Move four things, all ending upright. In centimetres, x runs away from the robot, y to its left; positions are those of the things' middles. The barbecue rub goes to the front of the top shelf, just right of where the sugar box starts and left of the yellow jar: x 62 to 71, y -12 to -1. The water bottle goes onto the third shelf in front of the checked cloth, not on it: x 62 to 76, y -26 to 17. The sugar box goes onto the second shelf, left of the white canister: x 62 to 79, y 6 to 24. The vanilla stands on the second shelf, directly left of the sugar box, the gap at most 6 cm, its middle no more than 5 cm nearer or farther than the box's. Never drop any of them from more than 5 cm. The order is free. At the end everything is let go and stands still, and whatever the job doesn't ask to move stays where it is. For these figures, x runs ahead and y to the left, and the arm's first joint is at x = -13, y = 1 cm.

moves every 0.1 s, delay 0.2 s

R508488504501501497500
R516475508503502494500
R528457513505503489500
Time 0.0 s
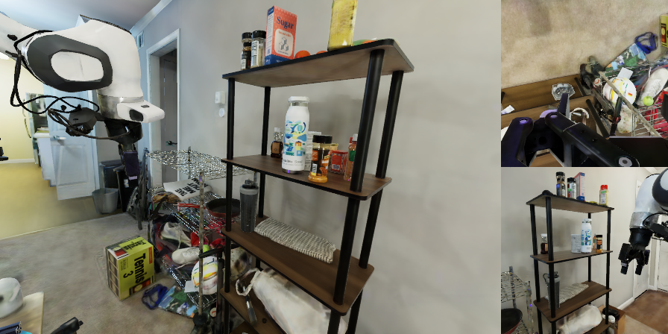C512 R424542383491597522443477579088e359460273

R537443516505504486500
R543434517506504484500
R545430519506505483500
R546430519506505482500
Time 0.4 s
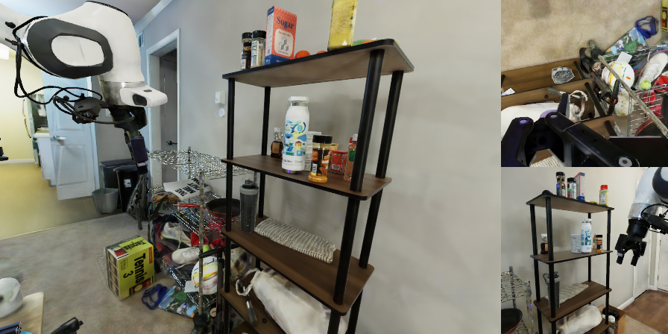C512 R430532386499596527442478578088e359460273

R546431520505505482500
R547432521505505482500
R548433523504505483500
R549433524505505483500
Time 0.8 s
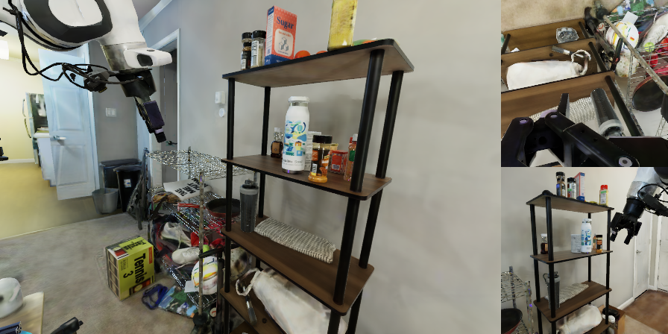C512 R442511391516593534441482579088e357460275

R549433524505504483500
R549433524505504483500
R549432524505504484500
R549431524505504484500
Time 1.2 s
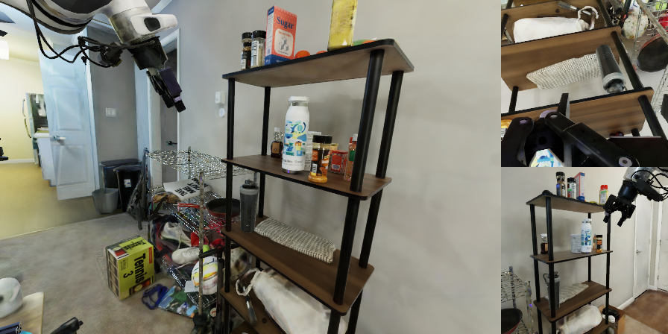C512 R454492397533586539441487579088e358458280

R549431525505504484500
R549431525506504484500
R549431525506503484500
R549430525506503484500
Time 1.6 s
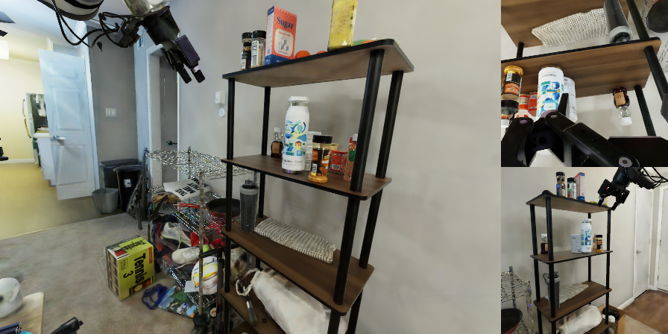C512 R466473403547577543441491580088e362456286

R549429525506503484500
R549429525507503484500
R549429526507503484500
R549429525508503484500
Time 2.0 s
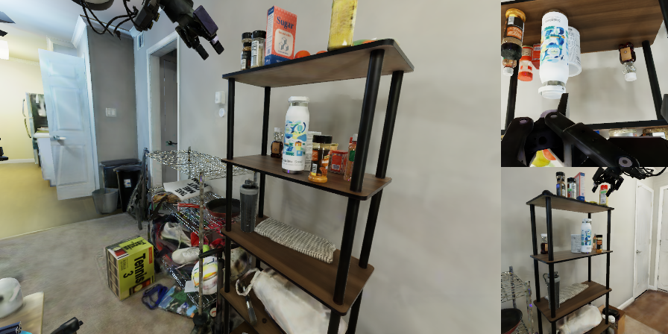C512 R478453409559565547441495581088e368454293

R549430525508503484500
R545436523507502486500
R540443521506502488500
R529460515505502492500
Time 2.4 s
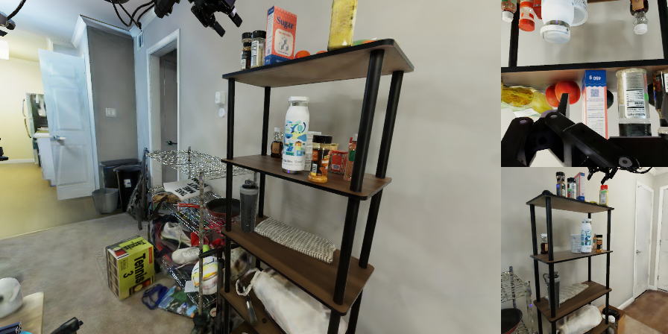C512 R490434415569551551442499581088e376452300

R519474510503502495500
R512485506502501497500
R507489503
R506491502
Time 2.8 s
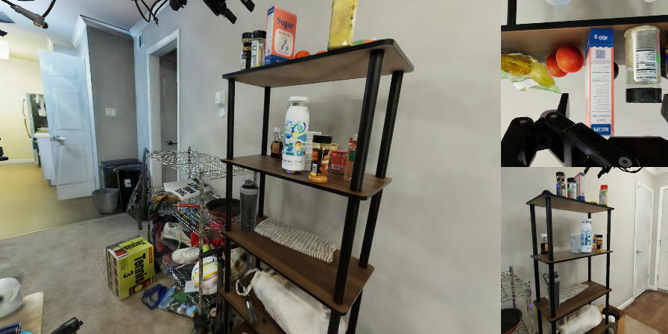C512 R498425419573544552442500582088e382452305

R505492501
R505494501
R504497501
R502499501
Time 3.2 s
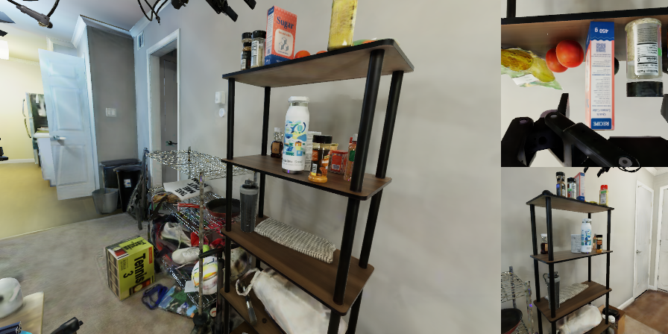C512 R498423419574543552443500582088e383452306

hold
hold
hold
hold
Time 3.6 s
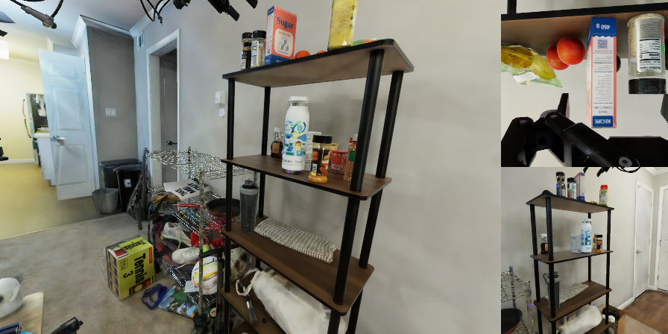C512 R499422419574542552443500582088e384452306

R509498506501502498481
R518496512503503495481
R529494521505504493482
R537493528506504492492
R531495524505503494500
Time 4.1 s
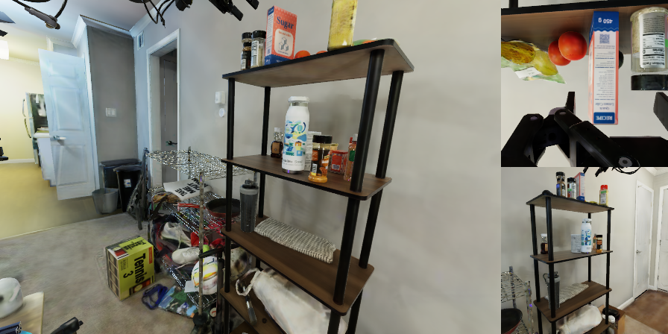C512 R501421421577539551445501583072e386452308

R534495525504502496500
R534493524503502496500
R526492519503501497500
R526494519
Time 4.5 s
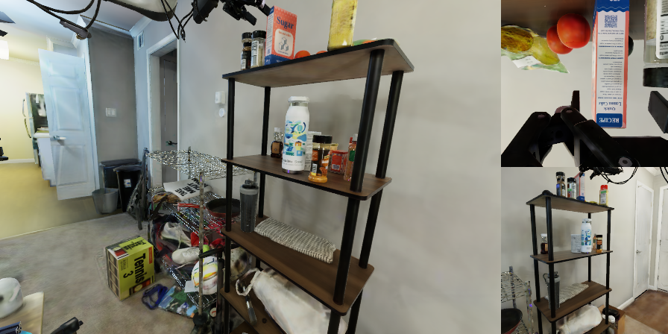C512 R511421427581532549448501586068e394454313

R524495518
R522496517
R518497516
R514499515
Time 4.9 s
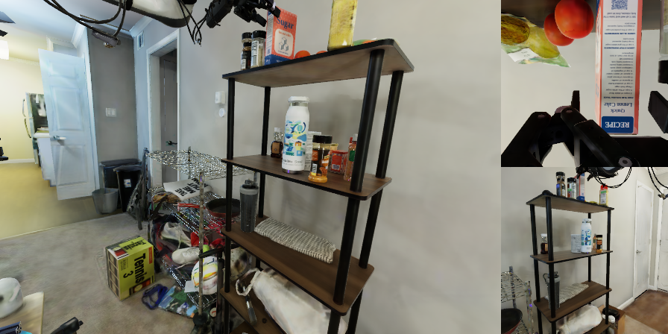C512 R519420431582529549449500586068e402456317

R510500514
R507500512499499500500
R506501511
R505502511
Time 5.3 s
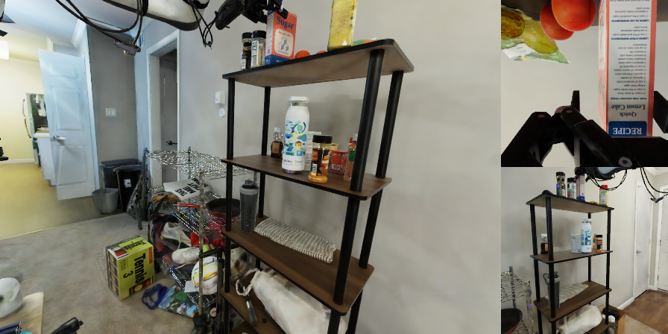C512 R525419434583527550449499586068e408459321

R504502511
R504502511
R501503509
R499503508497500501500
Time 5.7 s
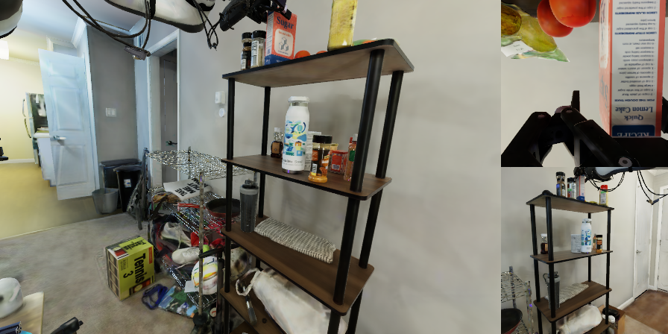C512 R527419435583526550449498586068e411461323

R496503506496500501500
R495503505496500501500
R494503505496500501500
R495504505497500501500
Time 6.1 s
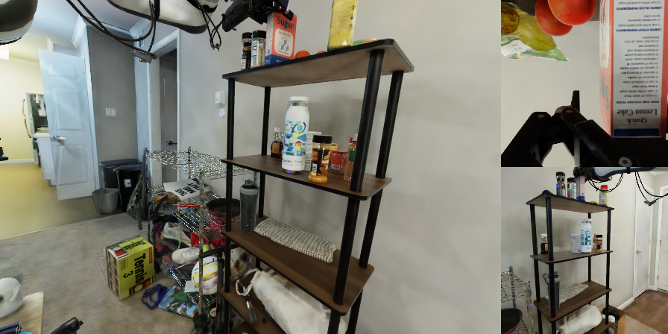C512 R529418436583526550449498586068e413462324

R495503504497499500500
R498503502
hold
R501501498
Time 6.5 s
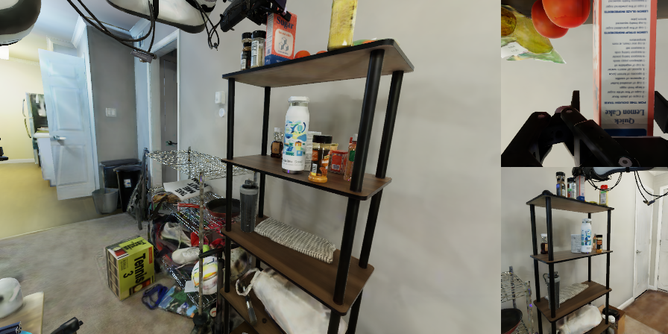C512 R527419438582527550449499586068e413462325

hold
hold
hold
hold
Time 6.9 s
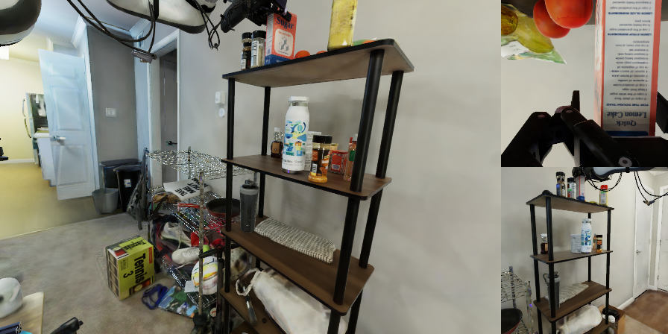C512 R528419438583528549449500586068e413462325

R499500500500500501460
R499500500500500501460
R499500500500500501460
R499500500500500500460
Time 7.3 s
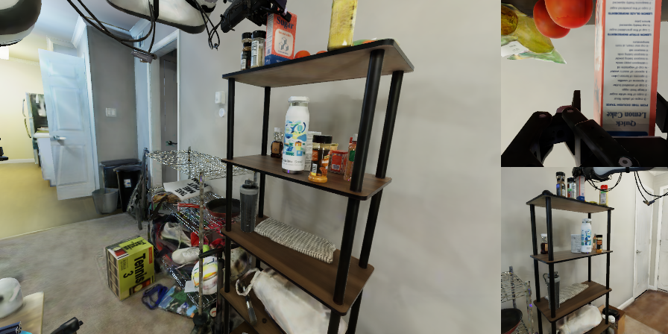C512 R528419438583528549449500586062e413462325

R500500500500500500460
R500500500500500500461
R500500500500500500464
R500500500500500500464
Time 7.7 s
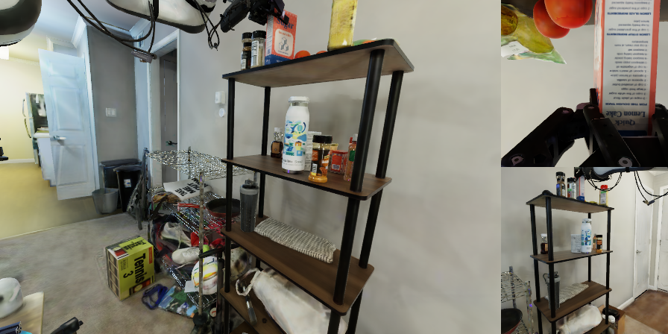C512 R527419438582528549449500586037e413462325

R500500500500500500464
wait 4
R499491499
R498482499
R498482499
R499483500
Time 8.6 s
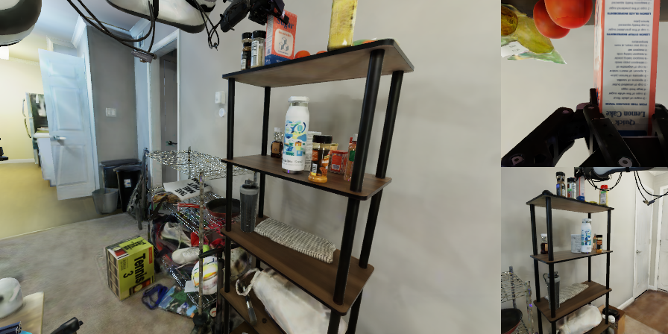C512 R527419437582529549449500586036e413462325

R501484501503499498490
R502486501503499498490
R502487500503499498490
R501486500502499498490
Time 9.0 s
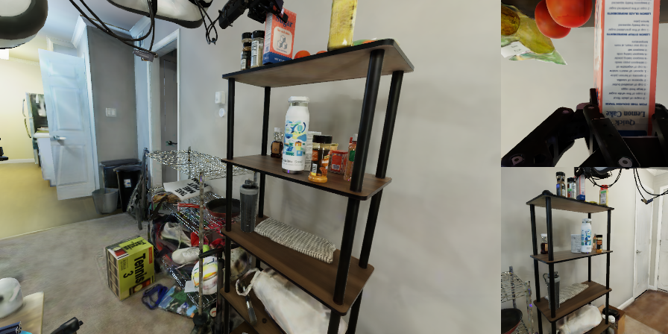C512 R527418437582530548449501586036e414463326

R500487500502499498490
R500491501
R500496502
R500499502
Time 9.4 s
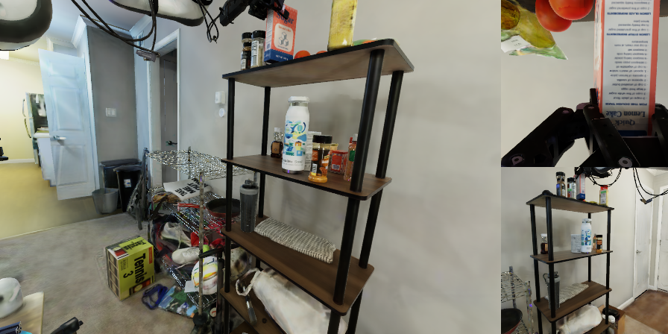C512 R527415437582529549449500586036e414463327

R499501502
hold
hold
hold
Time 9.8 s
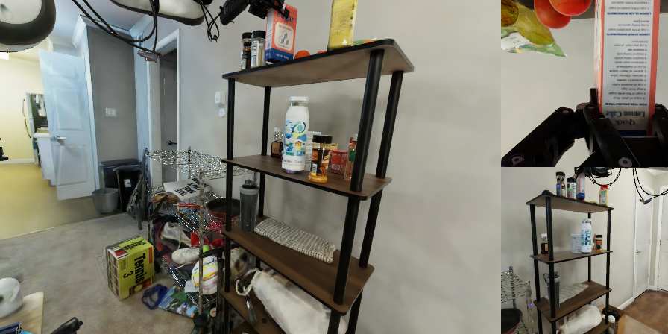C512 R527415437582528549449500586036e415464327

hold
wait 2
R490499489500499499490
R480499479500497499490
R470501468499496500490
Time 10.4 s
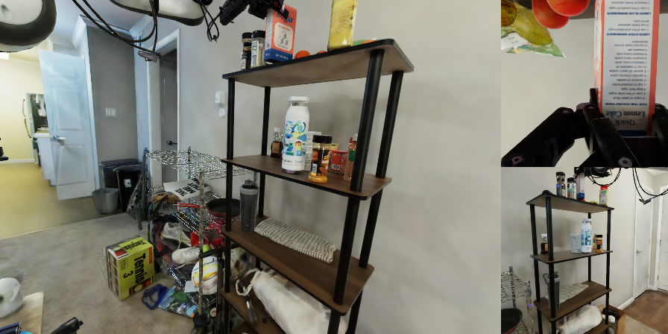C512 R527415438582528550448499585036e414463327

R462504458498497500490
R456507453497498501490
R464511462497500501490
R465516460497499501490
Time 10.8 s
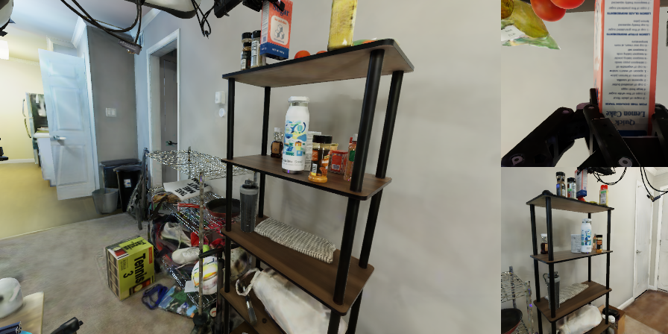C512 R521411433579525556443498582036e408459321

R467519458498499501490
R467520454498498501490
R475517459
R475527463498499501490
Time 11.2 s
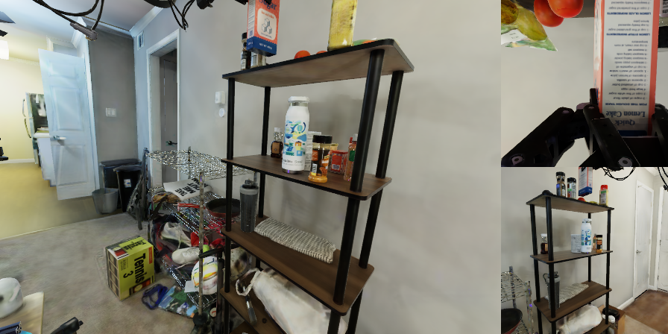C512 R511411426576526559439499579036e394454312

R474536469499497501490
R474545472500495501490
R479553478500495501490
R484557482500496501490
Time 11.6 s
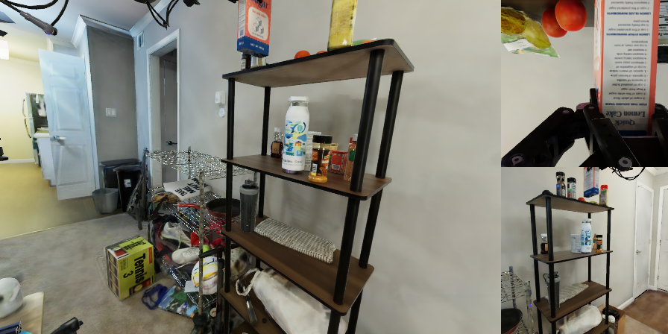C512 R504416418574527561436500577036e383452306

R488559487500496501490
R492546490500497501490
R493545492500497501490
R493544493500497501490
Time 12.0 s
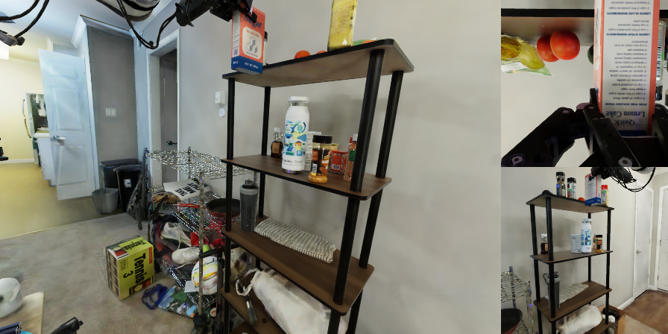C512 R500430416571527565432501574036e378452300

R492548495500497501490
R493538494
R493540495
R492541495501498501490
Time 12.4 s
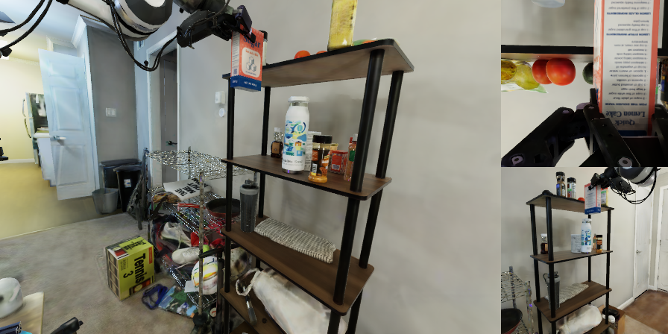C512 R500442417569527567430501571036e377452298

R492546496
R492537495
R493539496500499502490
R494540498
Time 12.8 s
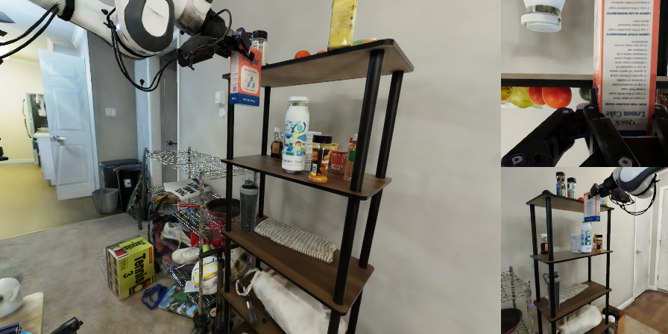C512 R500454418568528568429501570036e378452297

R494545499
R495536499
R496538500500499501490
R496540501
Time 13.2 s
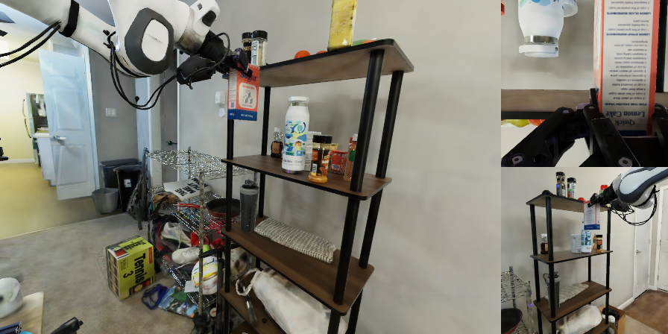C512 R498465418567529568428501570036e379452297

R496545502500498501490
R497536501
R500537505
R503537508
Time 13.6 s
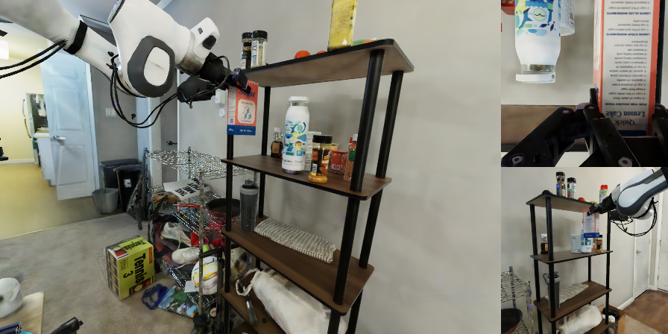C512 R498477419566529569428501569036e382452298

R504541512500499501490
R503532510
R509528516
R515524522
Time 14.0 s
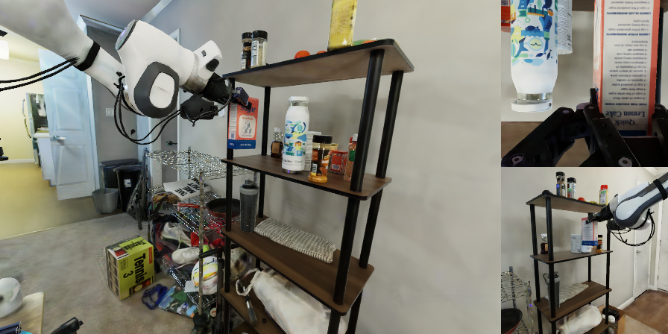C512 R499488421566530569427501569036e387452301

R520523528
R518515525
R523509531
R526503535503499500490
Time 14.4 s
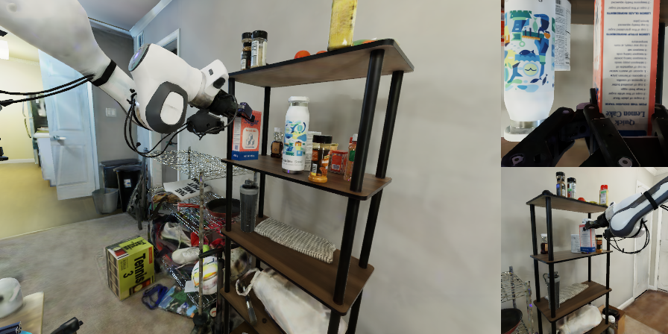C512 R503498426565531569427502568036e393453307

R531500540504499500490
R525498533504500500490
R528498534504500500490
R529498537503500500490
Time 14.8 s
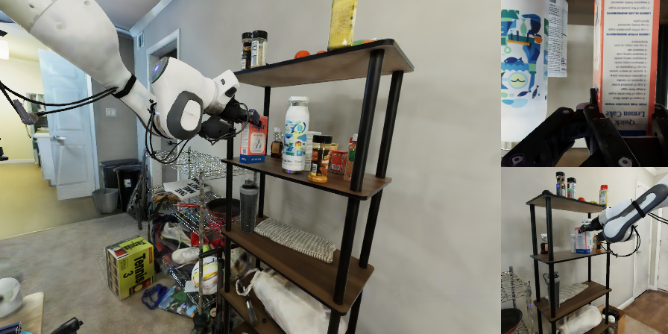C512 R509501433565531569427502568036e399455316

R533496541503500500490
R528496532
R529498532
R528499530
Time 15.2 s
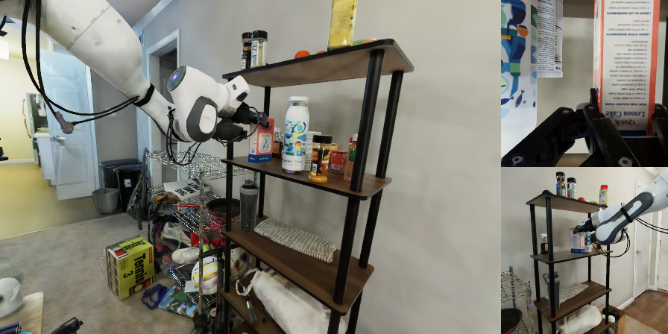C512 R517501442565529570427502568036e406459324

R526499529
R524499527502500502490
R520499524
R514499518
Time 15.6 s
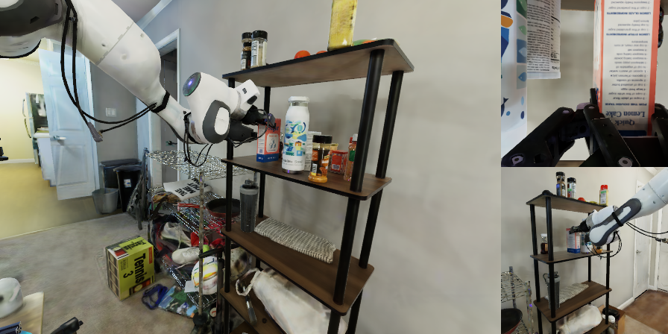C512 R524502449566527570427502568036e411464330

R510502514
R507504511
R505506510
R504507509
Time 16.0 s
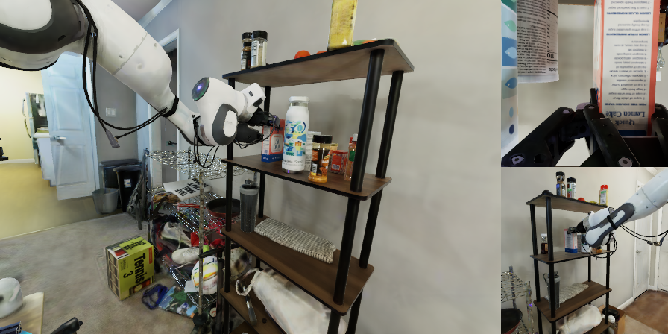C512 R528502453566526570427502568036e415467334

R504507509
R503507508
R503505508
R502502506
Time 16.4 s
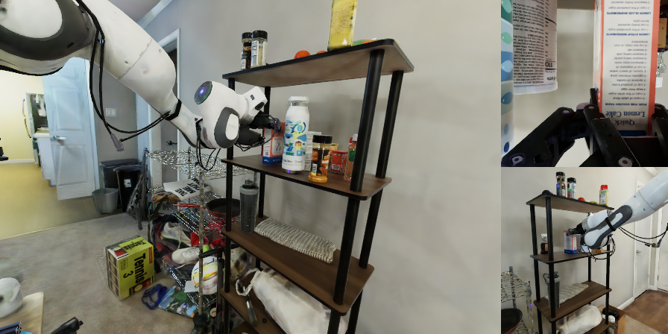C512 R529505455566527570427502568036e416469336

R501500505
R501498504
R500498504
R500498504
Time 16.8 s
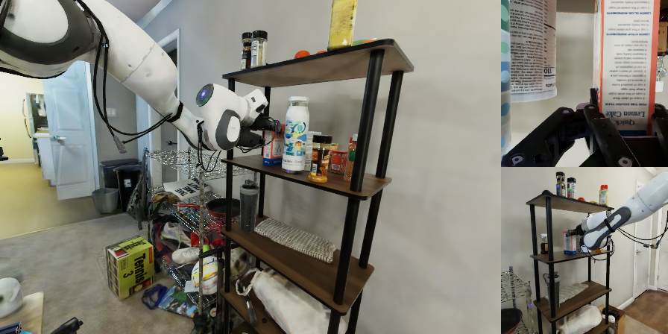C512 R530506455566527570427502568036e417470337

R500498504
R500499504
R500500502
hold
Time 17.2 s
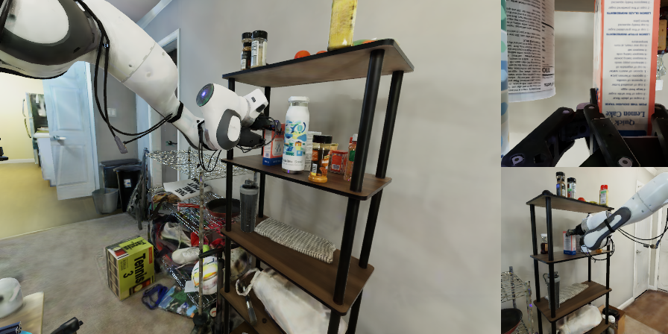C512 R530506456566527570427501568036e417470337

hold
hold
hold
hold
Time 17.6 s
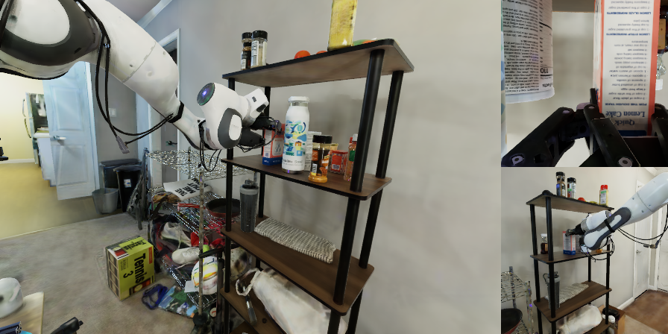C512 R530506456565527571427500568036e418470337

hold
R500500500500500500527
R500500500500500500527
R500500500500500500527
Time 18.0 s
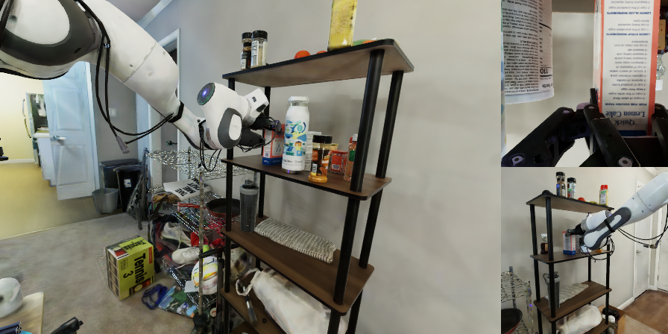C512 R530506457565528570427500568036e418470337

R499502499499500500520
R499508498499500501511
R498511498
R498511498
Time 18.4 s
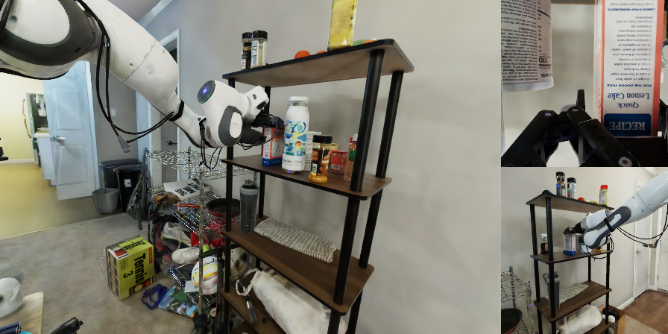C512 R530503457566526571427500568061e418470337

R498510498
R498508498
R498504498
hold
